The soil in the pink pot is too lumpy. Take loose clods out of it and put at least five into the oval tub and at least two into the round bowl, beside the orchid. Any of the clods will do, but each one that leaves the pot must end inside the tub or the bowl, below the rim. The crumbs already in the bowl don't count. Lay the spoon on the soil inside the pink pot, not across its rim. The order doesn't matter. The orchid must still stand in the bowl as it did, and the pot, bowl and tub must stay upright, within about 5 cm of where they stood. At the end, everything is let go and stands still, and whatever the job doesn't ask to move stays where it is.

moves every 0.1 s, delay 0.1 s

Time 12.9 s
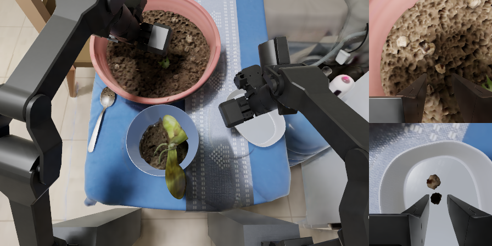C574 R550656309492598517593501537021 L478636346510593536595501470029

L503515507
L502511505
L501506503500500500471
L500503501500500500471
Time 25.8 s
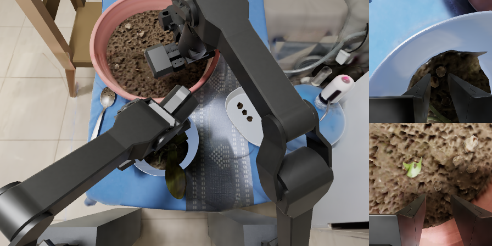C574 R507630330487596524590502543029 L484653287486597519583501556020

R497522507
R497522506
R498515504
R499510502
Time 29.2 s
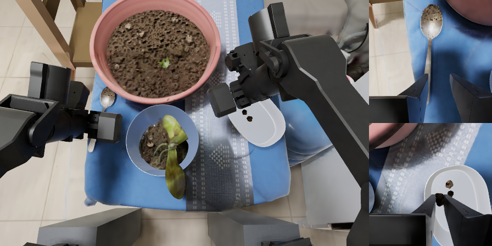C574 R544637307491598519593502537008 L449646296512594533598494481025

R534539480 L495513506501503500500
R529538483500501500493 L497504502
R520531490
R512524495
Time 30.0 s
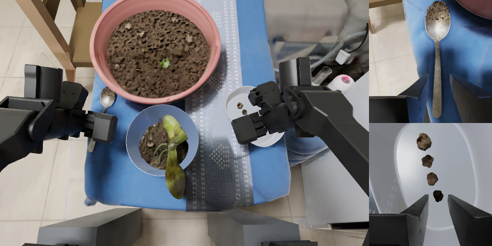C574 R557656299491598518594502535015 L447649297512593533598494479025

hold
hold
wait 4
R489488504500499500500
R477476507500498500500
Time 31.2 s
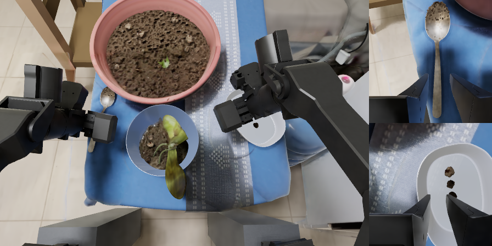C574 R540639305490598518591502541018 L447649297512593534598494479025

R454461516500496500507
R454463517500496500507
R452468519500496500508
R450472520500496500500
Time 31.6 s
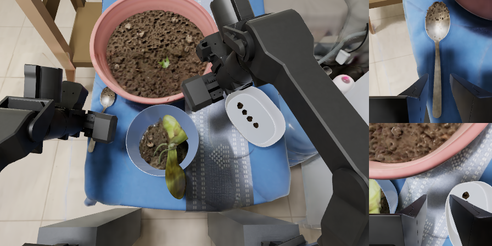C574 R518623314489598517588502547028 L447649297512593534598494479025

R452489522
R455504524500498500500
R470518518
R485524512
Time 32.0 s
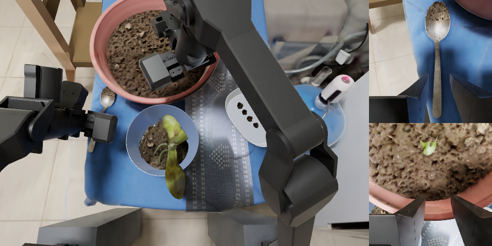C574 R503625321489598517587502549030 L447649297512593534598494479025

R496517506
R499506502
hold
hold
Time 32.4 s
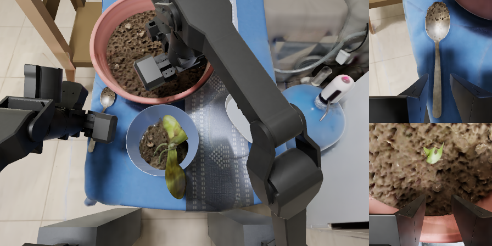C574 R502629323489598517587501549030 L447649298512593534598494479025

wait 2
R499509501 L502509504
R498519503499501499500 L503519508500500501500
R498523504 L503523508
R498520505 L502521508
R498514503 L502515505
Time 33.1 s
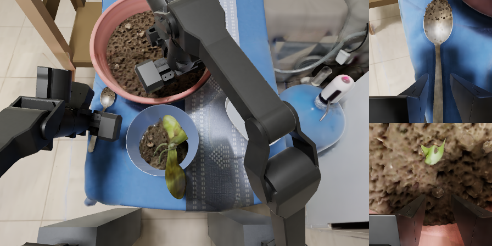C574 R502637324490598516588501548030 L449657301512593534598495479025

R499510502 L501511503
R499506501500500500471 L500506502500500501475
R499504501500500500471 L500504501500500501475
R500501500500500500487 L500502500500500500490
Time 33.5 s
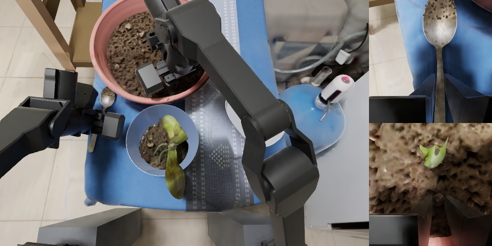C574 R502639325490598516588501548011 L449659302511593534598496479007

R501500500500500500490 L500501499500500500494
R502485497501500501490 L500493492499500500494
R504469494502500501490 L500484486500500500494
R505458491 L500476478
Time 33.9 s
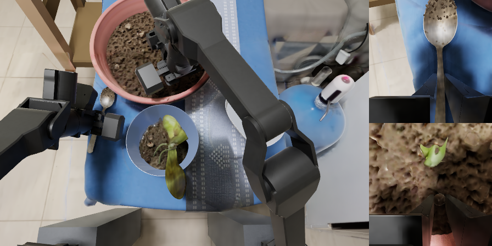C574 R502634324490598517588501548011 L449656299511594534598496479007

R505457490502500501490 L500473473
R504475494 L500474475
R501491499 L500477480
L500487490
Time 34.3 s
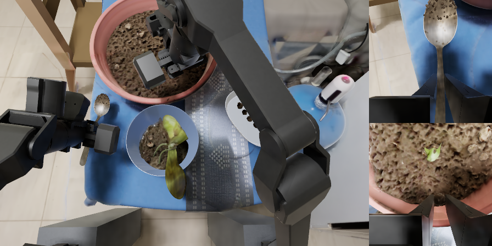C574 R503623321489598519588501548011 L449646290512593534598496479007

L499495497
hold
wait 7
R514497492 L501481501
R528493486499501499491 L502464501
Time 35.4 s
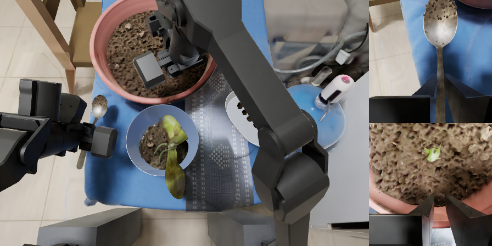C574 R505623320489598518588501548011 L449643290512593534598496479007

R544499479498501498491 L504445506500502500494
R551506475497501498491 L506438509500503500494
R552517473497501498490 L513437519500505500494
R551522474498501497490 L518443526500506500494
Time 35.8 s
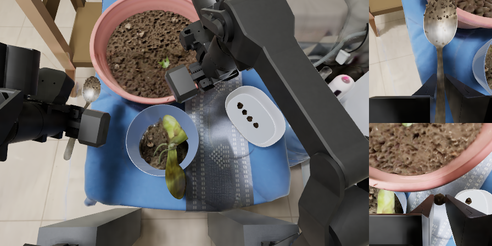C574 R524624311492598515589500546011 L452619294512593534597496476007

R549528475498501497491 L527458539501506500494
R548532477497501497491 L532471547501506500494
R546535478497501498491 L535493552500507500494
R545538479498501498490 L535507554501507500494
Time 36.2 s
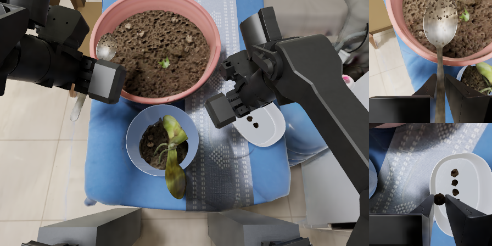C574 R546638300495599512590499544011 L466608315516593533594496466007

R540540481499501498491 L533524552501506500494
R536540483 L531533549501506500494
R524533489 L525541542500506500494
R515525494 L521544536500506500494
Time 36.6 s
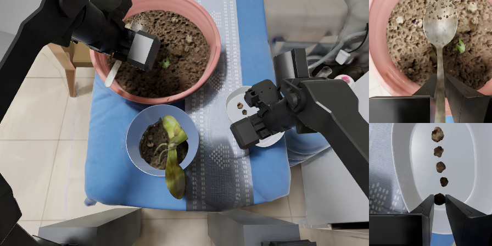C574 R558652294496599511590498544011 L477623333519593532591496458007

R505515498500500500514 L515542525501505500494
R501508499499501500512 L511538518501504500494
R499503500499500500511 L507530511
L503523507
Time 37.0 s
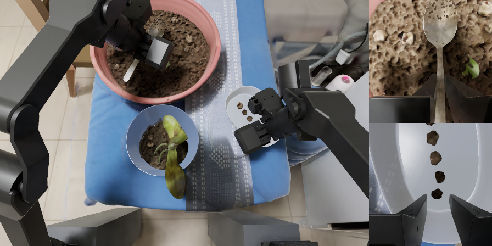C574 R559655293496599510590499543019 L481636339520593532589496454007

L501513503
L500507501
L500503501500500500515
L500500500500500500515
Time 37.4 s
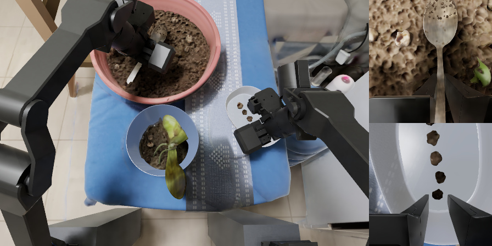C574 R559655293496599510590499543022 L481639340520593532589496454007

L500499500500500500514
hold
hold
hold
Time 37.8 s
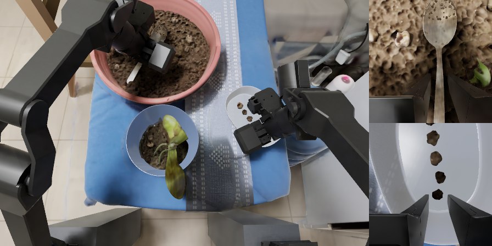C574 R559654293496599511590499543022 L481639340520593531589496454020

hold
R500485499 L498483497
R500470499 L495466493
R501454498501500500515 L492451486501500500516
R500447496500500500515 L489446480500500500516
R500453498500500500519 L489458476500500500519
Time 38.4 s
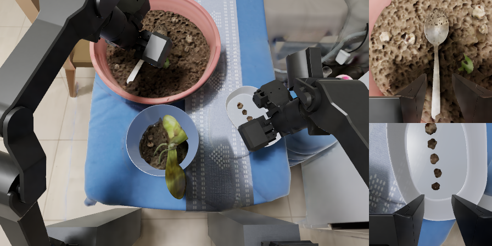C574 R559637293496599511590499543042 L478620334520593532589496454041

R500464498500500500512 L489471475500500500512
R501482498500500500505 L493488485500500500506
R501494499 L498497496
hold
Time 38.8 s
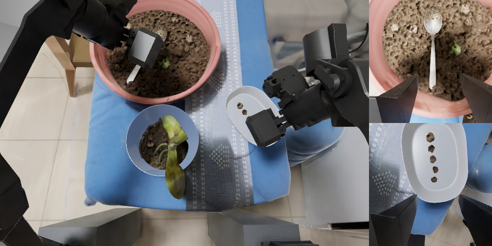C574 R559630293496599511590499543050 L476615329520593532589497454049

hold
hold
hold
hold
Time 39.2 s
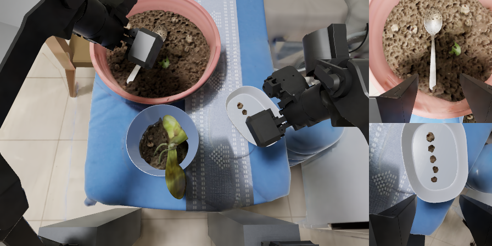C574 R559630293496599511590499543050 L476615329520593532589497454049

hold
hold
hold
hold
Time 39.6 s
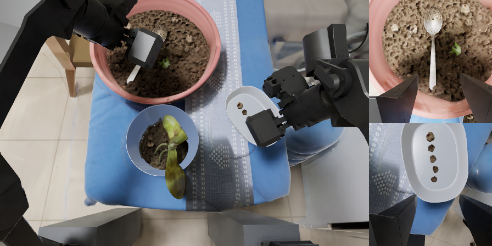C574 R559630293496599511590499543050 L476615329520593532589497454049

hold
hold
hold
hold
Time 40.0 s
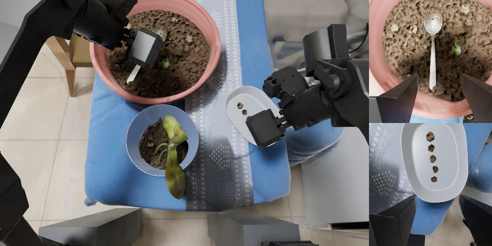C574 R559630293496599511590499543050 L476615329520593532589497454049

done
